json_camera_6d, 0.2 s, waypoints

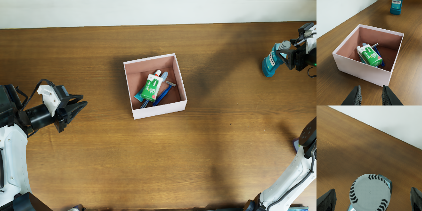R 435 -196 892, -50 -45 74, 80 -56 21, 69. L -210 -13 730, 77 -37 52, 56 77 -29, 20. Camera 907, 1 -37 -93
{"right": {"position": [0.435, -0.196, 0.892], "rotation": [-0.321, -0.700, -0.638, 0.805, -0.557, 0.206], "gripper": 0.069}, "left": {"position": [-0.210, -0.013, 0.730], "rotation": [0.293, -0.518, -0.803, 0.564, 0.772, -0.293], "gripper": 0.020}}

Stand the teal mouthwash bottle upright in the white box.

{"right": {"position": [0.432, -0.197, 0.895], "rotation": [-0.321, -0.711, -0.626, 0.807, -0.551, 0.212], "gripper": 0.070}, "left": {"position": [-0.210, -0.013, 0.730], "rotation": [0.291, -0.518, -0.804, 0.564, 0.772, -0.293], "gripper": 0.019}}
